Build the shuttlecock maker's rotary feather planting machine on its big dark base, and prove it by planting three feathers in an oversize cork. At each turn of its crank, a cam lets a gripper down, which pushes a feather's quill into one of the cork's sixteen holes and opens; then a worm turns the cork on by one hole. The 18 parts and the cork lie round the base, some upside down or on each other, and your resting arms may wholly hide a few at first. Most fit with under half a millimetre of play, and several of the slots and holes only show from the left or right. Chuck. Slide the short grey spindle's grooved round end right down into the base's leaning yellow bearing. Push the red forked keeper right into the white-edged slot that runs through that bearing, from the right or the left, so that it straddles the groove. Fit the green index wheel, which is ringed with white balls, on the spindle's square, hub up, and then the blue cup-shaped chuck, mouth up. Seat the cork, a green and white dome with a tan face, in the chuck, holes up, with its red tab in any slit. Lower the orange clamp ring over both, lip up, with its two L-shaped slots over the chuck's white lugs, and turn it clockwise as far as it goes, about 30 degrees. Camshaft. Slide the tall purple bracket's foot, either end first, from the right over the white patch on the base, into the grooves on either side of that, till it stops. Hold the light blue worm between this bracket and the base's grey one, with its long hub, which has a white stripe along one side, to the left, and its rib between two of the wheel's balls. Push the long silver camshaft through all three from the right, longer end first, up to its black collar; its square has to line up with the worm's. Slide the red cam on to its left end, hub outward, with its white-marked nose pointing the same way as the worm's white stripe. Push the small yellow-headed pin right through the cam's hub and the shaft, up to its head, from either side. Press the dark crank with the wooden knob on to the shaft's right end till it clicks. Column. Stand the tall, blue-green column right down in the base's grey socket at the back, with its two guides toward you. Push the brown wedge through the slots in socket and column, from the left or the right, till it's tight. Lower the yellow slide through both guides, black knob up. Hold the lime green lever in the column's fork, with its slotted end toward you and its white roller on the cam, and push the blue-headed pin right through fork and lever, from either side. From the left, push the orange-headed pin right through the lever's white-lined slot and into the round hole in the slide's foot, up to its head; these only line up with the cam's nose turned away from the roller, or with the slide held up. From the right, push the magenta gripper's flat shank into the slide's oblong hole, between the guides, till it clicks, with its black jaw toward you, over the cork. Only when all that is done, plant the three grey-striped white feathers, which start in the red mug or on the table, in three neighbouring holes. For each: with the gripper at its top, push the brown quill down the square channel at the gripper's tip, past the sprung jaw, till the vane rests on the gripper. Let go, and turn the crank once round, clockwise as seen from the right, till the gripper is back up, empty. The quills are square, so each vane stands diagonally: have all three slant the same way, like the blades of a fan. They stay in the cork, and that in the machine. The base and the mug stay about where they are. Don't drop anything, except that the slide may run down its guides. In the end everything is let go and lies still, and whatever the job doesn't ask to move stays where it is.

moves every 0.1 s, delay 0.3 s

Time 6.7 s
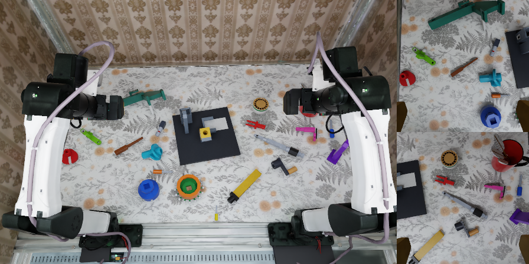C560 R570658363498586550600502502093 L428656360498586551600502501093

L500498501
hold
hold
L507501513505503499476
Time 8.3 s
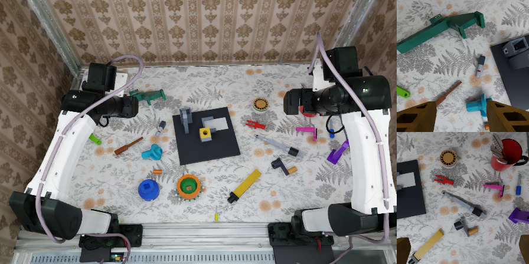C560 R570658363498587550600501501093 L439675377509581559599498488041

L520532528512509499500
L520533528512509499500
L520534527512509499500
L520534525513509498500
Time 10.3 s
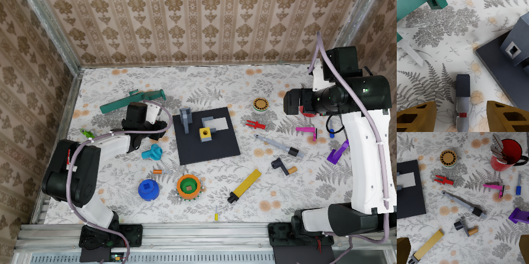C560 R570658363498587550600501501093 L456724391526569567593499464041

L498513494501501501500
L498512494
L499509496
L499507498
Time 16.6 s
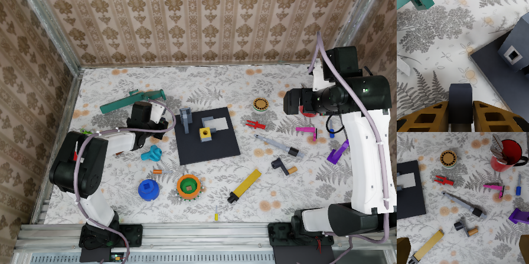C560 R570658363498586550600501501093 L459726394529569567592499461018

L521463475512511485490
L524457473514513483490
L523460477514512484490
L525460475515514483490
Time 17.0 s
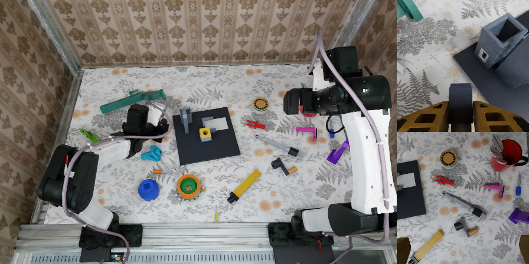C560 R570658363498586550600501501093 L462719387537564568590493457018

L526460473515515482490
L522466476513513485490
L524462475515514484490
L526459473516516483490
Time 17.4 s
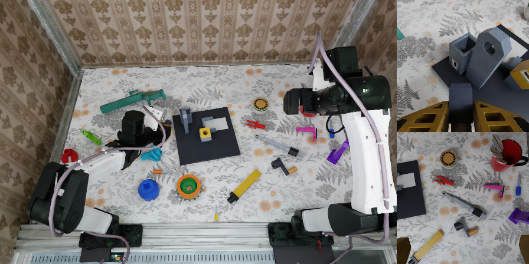C560 R570658363498586550600501501093 L467711380551552569584487448018

L521466476514514485490
L522463474515515485490
L523460471516517484490
L519465474514514486490
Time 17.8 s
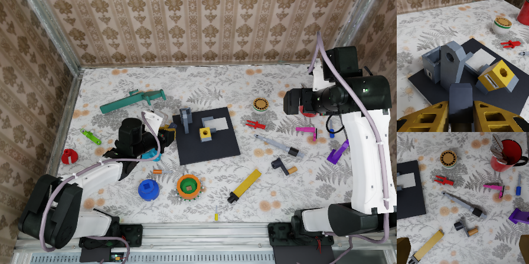C560 R570658363498586550600501501093 L473704373564539567576482438018

R488500500499499505480 L519462471515516486490
R475501499497498511480 L520459468516517485490
R477500499497499510489 L516466472514515487490
R469503499497498514470 L516467471514515488490
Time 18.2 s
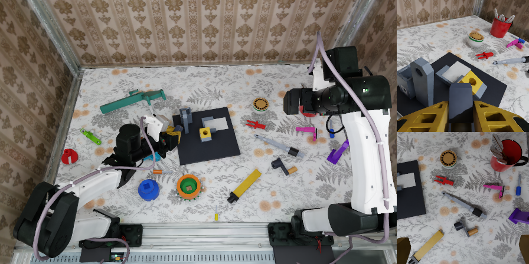C560 R570658363498586550600501501089 L478698367574526562567479428018

R463506497496497516470 L515467471513515488490
R459508497496496518484 L515468470513516488490
R455512497494496519500 L515466467514517488490
R454514496492497520500 L514466466515517488490
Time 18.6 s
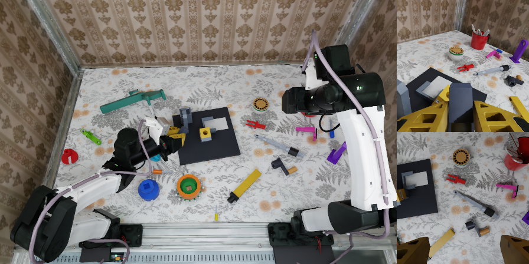C560 R563658363490587549599509504052 L483691361583514554556480420018

R456512495493497518500 L513469467514516488490
R456513493491497519500 L513467466514517488490
R455514491490496519500 L512466465515518488490
R459512491491497518500 L511471468514516489490
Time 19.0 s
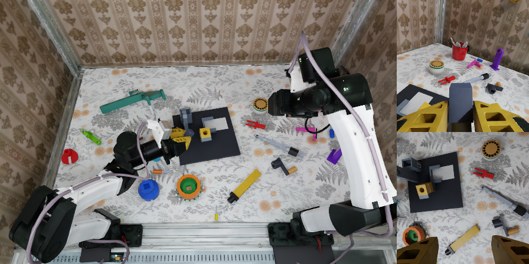C560 R550661362474586543596525509044 L488685355590503543543482412018

R458511488490496518500 L512473468514517489490
R457510485489496519500 L512475467514518489490
R462508486490497517500 L510477470513516490490
R462508482488497518500 L511477470515517489490
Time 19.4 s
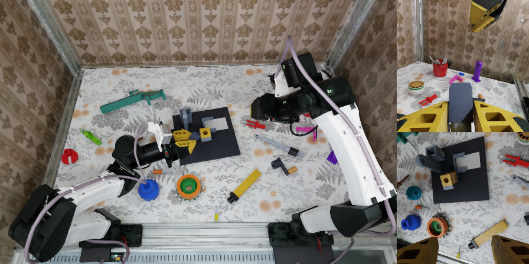C560 R537666360459585534591539510044 L492677347595490530528488405018

R460507480487496519500 L512477471517517488490
R466505480489496516500 L510480475515515490490
R466506477488496516500 L507494485513512492490
R468506475488496515500 L504506494510508496490
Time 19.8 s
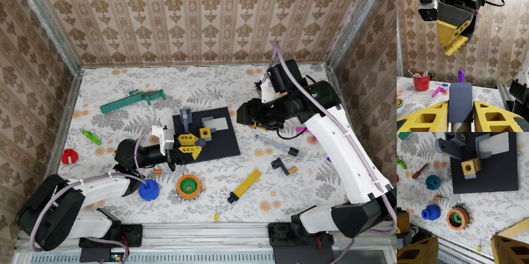C560 R526670356447581524585553509044 L497673341597481514513493401018

R477504479490497512500 L502509498507505498490
R486497485494498509500 L499501496506503498490
R494492492498500507500 L496490494508502496490
R497493493499499506500 L496491495507502497490
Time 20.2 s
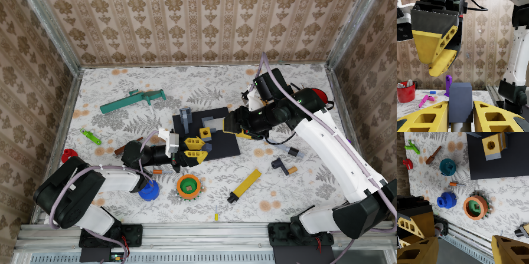C560 R516675350437577511578562506044 L501676338597478502502497400018

R498494492499499505500 L496492496506501497490
R499495491498499504500 L497493497506501497490
R500496493498499503500 L497494497505501498490
R500498495 L498496498504500498490
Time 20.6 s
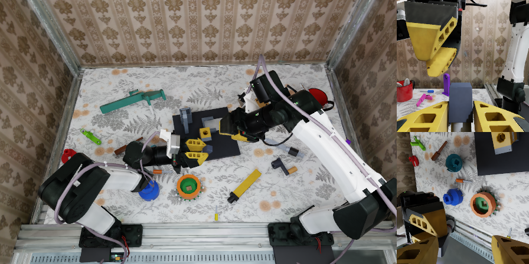C560 R514674349434575510575566504044 L501676338597477500500499400018

R500501497 L498497499
R501502499 L499498500
L499498500
L499498501
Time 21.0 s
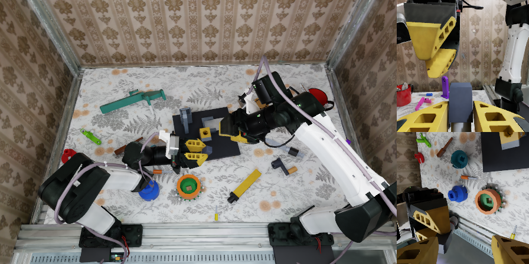C560 R513673347432572508573568504044 L501675336597476498498502400018

L499498501
L499498500
L499498500
L499498500
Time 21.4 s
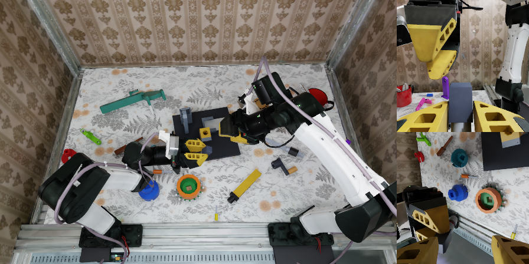C560 R513673347431572508573569504044 L501675336597476498499503400018

L499498501
L499498500
L499498500
L499498500
L499498500
hold
L499498500
L499498500
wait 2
L500500502
L501501504
L502502506
L503503507
L503503506
L502501505
L502499503
L502499503
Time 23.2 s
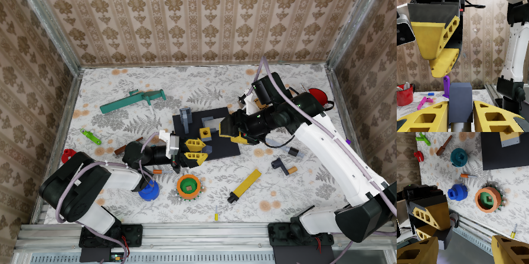C560 R513673347431572507573568504044 L501676337597477499499503400018

L502499502
L502499502
L502499502
hold
hold
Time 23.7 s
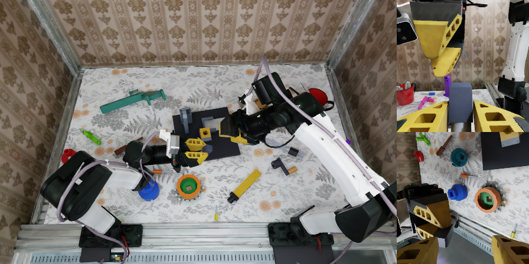C560 R513673347431572507573568504044 L501676338597477499500503400018

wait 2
R495501496498500502500 L499508501498501501490
R489503492496499504500 L498518503495501502490
R487509488495498504500 L499531506491500506490
R488507490496497504500 L498525504493500505490
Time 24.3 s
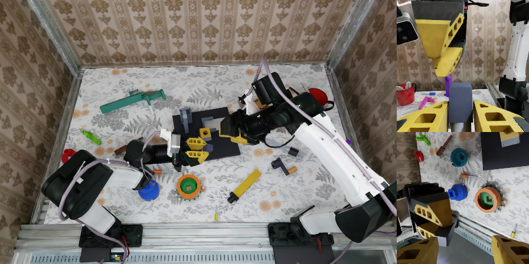C560 R513673347432572507573568504044 L502676339597477499500503400018

R490501494499498504500 L498517500495501504490
R492494498501498505500 L497507496498502502490
R493495498501498505500 L497505495
R493495498501498504500 L497505495
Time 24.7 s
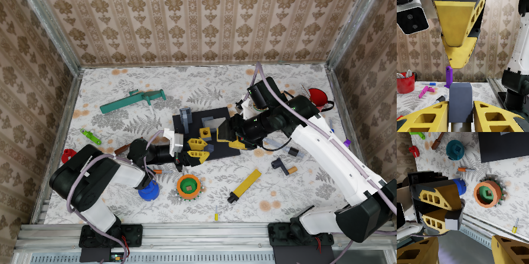C560 R512677344432573503573568500044 L503683342598481502501497400018

R494495499502498504500 L497505495
R495496498502498504500 L497506494
R497497499501499503500 L497505495
R498498498 L498504495
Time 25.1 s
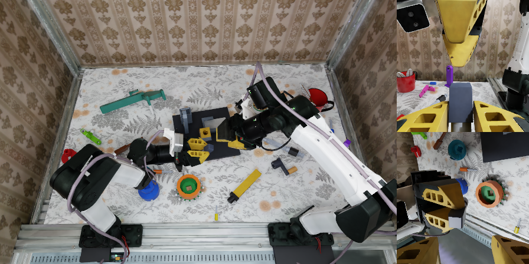C560 R511676344431572503573569500044 L502683342598481502501497400018

R499498499 L499501497
hold
hold
hold
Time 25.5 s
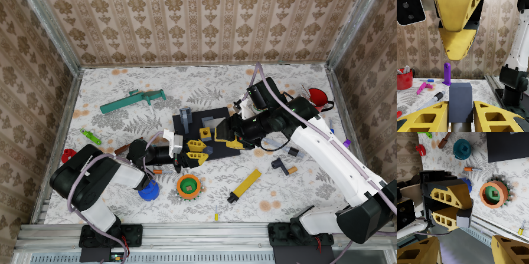C560 R510675344429570503570571501044 L502684341599483501500496400018

hold
hold
L500498500
L500498500
L500498500
L500498500
L500498500
hold
L500498500
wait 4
L503494499
L506490498
L508487499
L511486502
L511493505497499501490
L510501509495498503490
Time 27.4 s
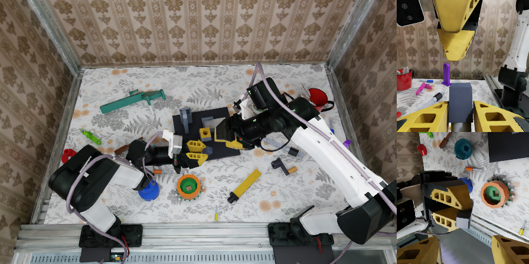C560 R510675344429570503570571502044 L501683340598482500499497400018

L508507510493497505490
L508508510493497505490
L508509510493497505490
L508509510492498505490
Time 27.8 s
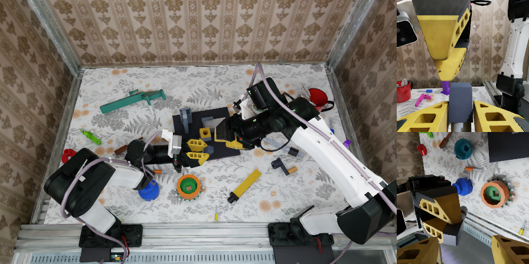C560 R510675344429570503570571502044 L502678338598478497498502400018

L507511509492498505490
L506514508492499506490
L505517506491499507490
L504518506491500507490
L504518505491500508490
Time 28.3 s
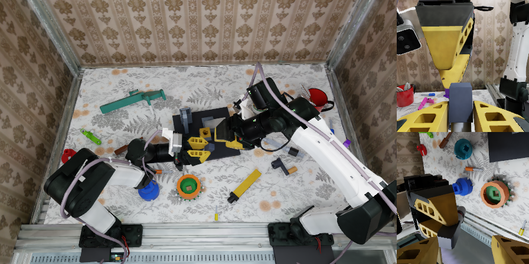C560 R510675344429570503570571502044 L503676339597476498499503400018

L503517504491500507490
L503515503492500506490
L502511502494500504490
L501508501496501503490
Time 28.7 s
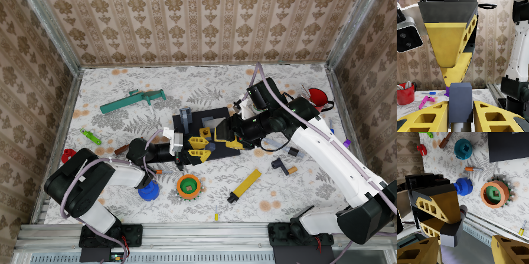C560 R510675344429570503570571502044 L504677340598478500500501400018

L501505500497501502490
L500503500
hold
hold
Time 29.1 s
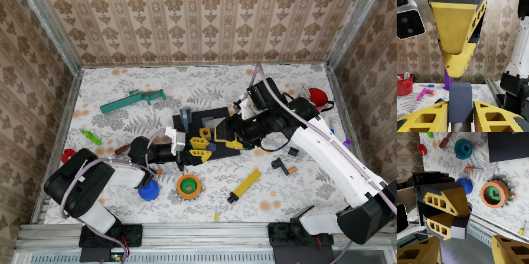C560 R510675344429570503570571502044 L504680341598482501500496400018

hold
R497506496498499500500 L496505500
R493512492496498500500 L493511501499501499490
R493510493496498500500 L492523503497501500490
R493503496 L492533503494500504490
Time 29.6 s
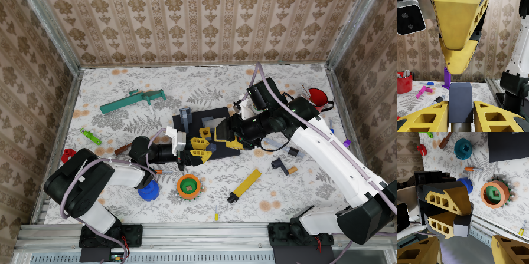C560 R510675344429570503570571502044 L504680341598483501500495400018

R494497501 L493530500495500504490
R494497502 L494520497497501503490
R494497502 L495512496
R495497502502499502500 L496510497
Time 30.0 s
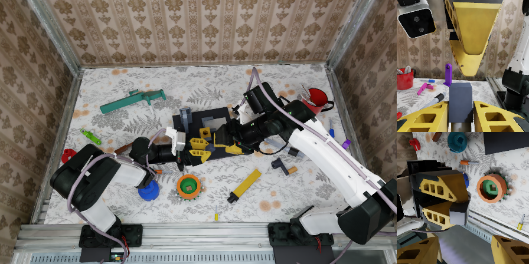C560 R510679341430572499572570499044 L504685342599483502501492400018

R495497502 L496511497
R496498502 L496511497
R497499502 L496510497
L497506498
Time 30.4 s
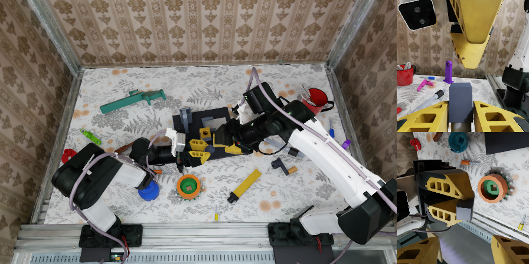C560 R509679341430571499571570499044 L503686342599484503501492400018

L499501498
hold
L500497499
L500497499
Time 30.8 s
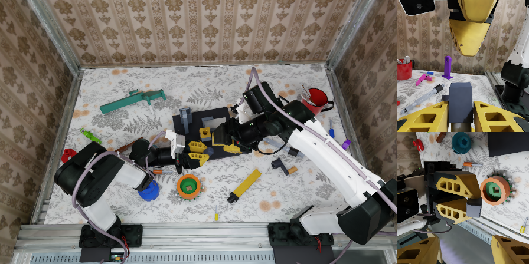C560 R508678342429571500571571501044 L502689342599486503501489401018

L500497500
L500497499
L500497499
L500497500
L500497500
L500497499
L500497500
L500497500
L500497499
L500497499
L500497499
L499498500
L499497499
L500497499
R500507499496500495500 L500497500
R500514499493501490500 L500497500
R498517499492501486500 L499497500
R498516500492501484500 L500497499
R500512501495502486500 L500497500
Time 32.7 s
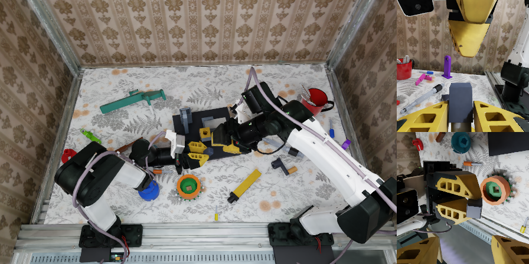C560 R507679342430571498571570500044 L502689342599486502501489401018

R502511502496502487500 L500497499
R503508502497502489500 L499497500
R502505503498502490500 L499498499
R501504503500502493500 L500497499
